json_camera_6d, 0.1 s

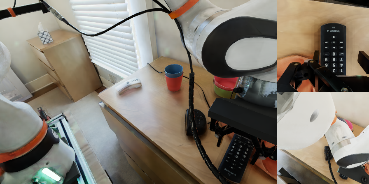R 243 150 380, 5 85 52, -73 -32 61, 72. Camera 441, -18 -77 -61
{"arm": {"position": [0.243, 0.150, 0.380], "rotation": [-0.685, 0.407, -0.604, -0.726, -0.322, 0.607], "gripper": 0.072}}

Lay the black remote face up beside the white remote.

{"arm": {"position": [0.251, 0.173, 0.391], "rotation": [-0.684, 0.409, -0.603, -0.727, -0.320, 0.607], "gripper": 0.072}}
